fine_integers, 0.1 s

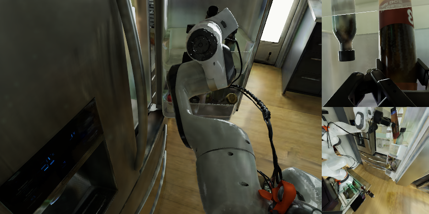R 462 -354 716, 19 -94 -30, 98 18 6, 50. Camera 272 430 1066, 32 -66 -68, -90 -44 0
46244,-35392,71570,12961,14852,-8799,4982

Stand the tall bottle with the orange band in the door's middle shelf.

48007,-38535,71584,13604,17432,-7524,953
